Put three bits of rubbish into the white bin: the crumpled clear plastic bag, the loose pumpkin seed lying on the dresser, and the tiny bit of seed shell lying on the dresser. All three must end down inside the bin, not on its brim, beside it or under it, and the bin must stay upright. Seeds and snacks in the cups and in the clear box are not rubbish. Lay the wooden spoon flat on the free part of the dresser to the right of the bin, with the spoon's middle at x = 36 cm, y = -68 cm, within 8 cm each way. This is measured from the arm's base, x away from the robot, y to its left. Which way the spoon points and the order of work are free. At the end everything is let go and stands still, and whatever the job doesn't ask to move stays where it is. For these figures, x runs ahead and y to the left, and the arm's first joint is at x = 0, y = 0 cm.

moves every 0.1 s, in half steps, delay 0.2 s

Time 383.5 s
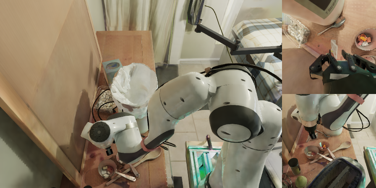C548 R458723374490591540540541418049e560596333

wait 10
R502498501500500500460
R502498501500502500460
R502498501500502500460
R502498501500502500465
R502498501500502500475
R502498501500502500482
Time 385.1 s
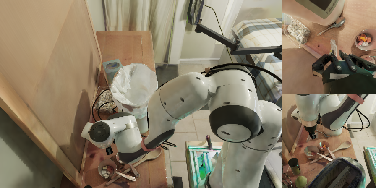C548 R458723374490591540540541418018e560596333

R502498501500502500483
R502498501500500500483
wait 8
R504480495
R503456490
R499422475500506500490
R494394457502508499490
R488368447500514500490
R485354442498516499490
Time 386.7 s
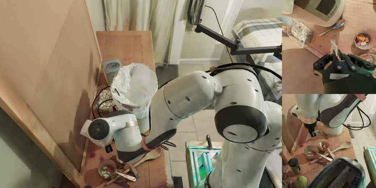C548 R459715373491591542537542417018e564594331

R491346458492518500490
R496344472485518502490
R501346488480516503490
R505348497479516502490
R509348505477514502490
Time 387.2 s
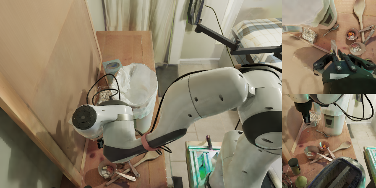C548 R458686365495592538526538411018e575591327

R507350510477514502490
R508350515475514501490
R507350519475514501490
R510352524475514501490
R510354530475514501490
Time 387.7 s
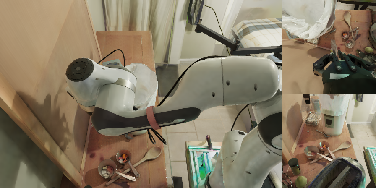C548 R463657367497597525516526405018e582590326

R522366548475512499490
R531378565477512500490
R534412576482510499490
R533444582486508498490
R529468581488508497490
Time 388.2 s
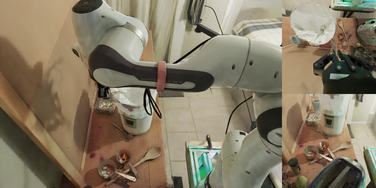C548 R473631375498599512506512401018e583590328

R512486560490504497490
R514494562492504498490
R519496566492504498490
R528496577492504500490
R519498564494504500490
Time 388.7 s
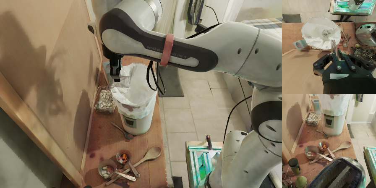C548 R481626386500600507503507400017e584590330

R523500567494504500490
R526504570494504500490
R532506578494504500490
R523506567
R523518567496502499490
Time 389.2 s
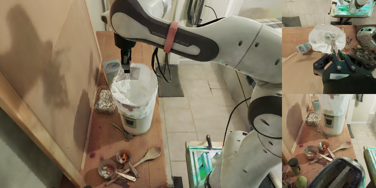C548 R491625398500600503499503400017e584591331

R525528567496502499490
R529538573494504498490
R518534559
R503558540
R490578522
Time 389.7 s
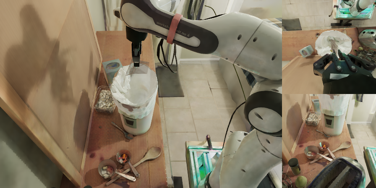C548 R499628409501600501497501400017e585591333

R480600513
R480588511
R485590510
R489592509503500505490
R491600508504500507490
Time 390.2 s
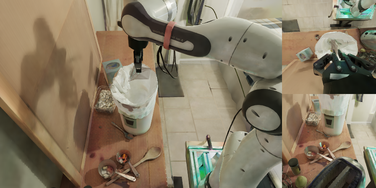C548 R499641411503600498497498400017e585591333

R494582507505500505490
R496586507505500505490
R496588507505500505490
R495594509505502505490
R495582509505502505490
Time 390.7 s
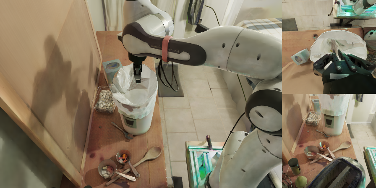C548 R498656411502600498497498400017e586591333

R495574509505502504490
R495564509505502504490
R495556511505502505490
R494550513507502506490
R494542513505502504490
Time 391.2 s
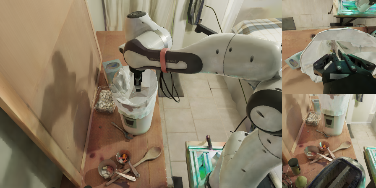C548 R499669410502600497497498400017e587591333

R494536513505502504490
R494532513505500504490
R492530514505502504490
R492530514505502504490
R492530514505502504490
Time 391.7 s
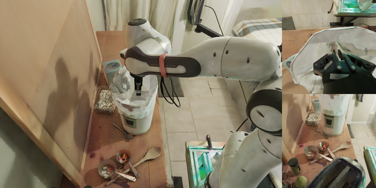C548 R499674410502600498497498400017e587591333

R491526516505502504490
R491520516505502504490
R491516516505502504490
R491512516505502504490
R491512516505502504490
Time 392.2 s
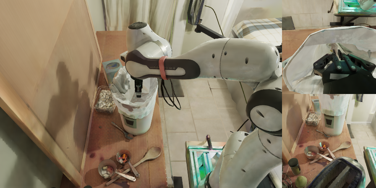C548 R499677410502600498497498400017e587591333

R491512516505502504490
R494510515
R495508511
R498504508
R498502506
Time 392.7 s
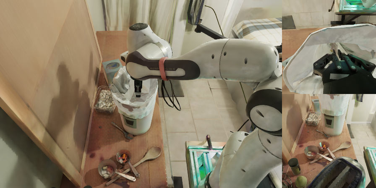C548 R498678411500600499497499400016e587591333

hold
hold
hold
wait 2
R499498502501500498515
R499498502501500498515
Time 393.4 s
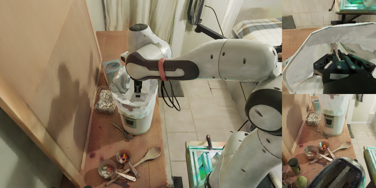C548 R498678412500600500497500400016e586591333

R499498502501500498515
R499498502500500500506
hold
hold
hold
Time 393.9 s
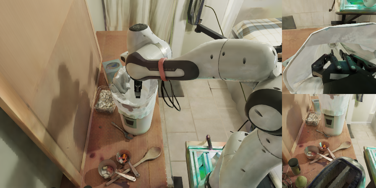C548 R498678412500600500497500400031e586591333

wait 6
R501454498
R501408498
R501366496
R502342492
R505338481
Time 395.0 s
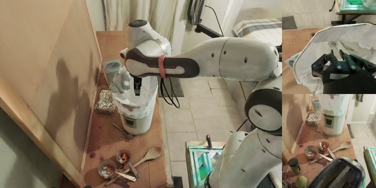C548 R498670414500600500496500400031e587591333

R506342471500496500500
R510384443501492498500
R517424419502490499500
R522456402502488499500
R522478421502490499500
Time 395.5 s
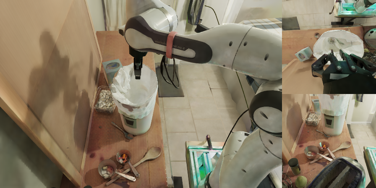C548 R498644409499600501499501400031e589591331

R530492415502490499500
R536500408502490499500
R540504395502488499500
R535504412502490501500
R538508411504490501500
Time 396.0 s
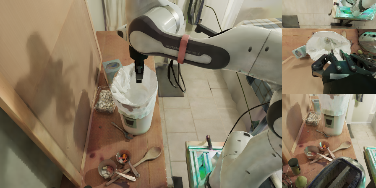C548 R500640396499600502505502400031e597591326

R539514407504488501500
R542518396504486501500
R535518414504490501500
R537528415504488501500
R537538415504486501500
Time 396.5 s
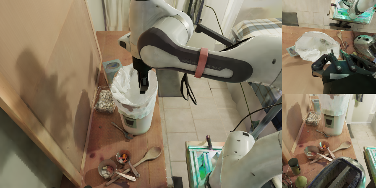C548 R503640381498600503512503401031e607592321

R534548408504484501500
R527542427504488501500
R522556436503488503500
R516570444503488505500
R514586442503486505500
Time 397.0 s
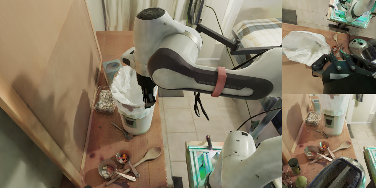C548 R507645368500600504519504402031e615595318

R511572453503488505500
R511576455505488505500
R510582457504488507500
R509594455505486505500
R508576463505488505500
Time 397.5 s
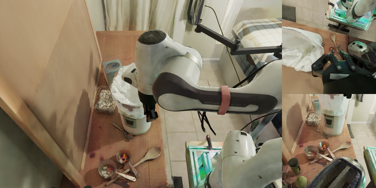C548 R508657361500600505526504403031e620597317

R507580469503488505500
R503584474503486505500
R503596476503484505500
R504578480503484505500
R502582486501482504500
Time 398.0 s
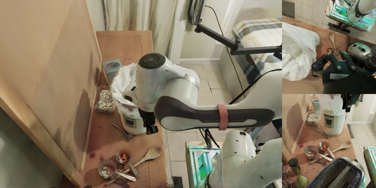C548 R508672356500600505531505405031e623598317

R499586489501482504500
R496598493499480502500
R498580493499482502500
R495584495498482501500
R490588497498480501500
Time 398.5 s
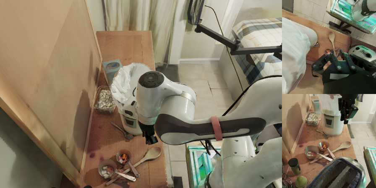C548 R507686355499600505539505408031e621597318

R488600497498480501500
R492582498498484499500
R492586498498484499500
R490588499496482499500
R490594499496480501500
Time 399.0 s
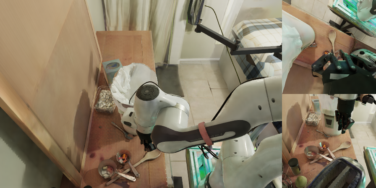C548 R505700354500600503546503411031e614595321

R494580498496484501500
R497574497498486501500
R497562497498488501500
R497556495499490502500
R499550496498490501500
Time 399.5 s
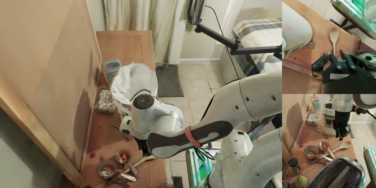C548 R503713355500600501552501414031e605592324

R501544498499490502500
R501538498499492502500
R501534498499492504500
R501530498499492504500
R502530499497492503500
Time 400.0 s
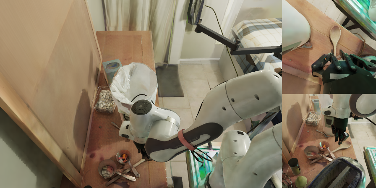C548 R503719355501600501554500416031e599591326

R503528497497492503500
R503524497497494503500
R504518495499494504500
R504512495
R504508495
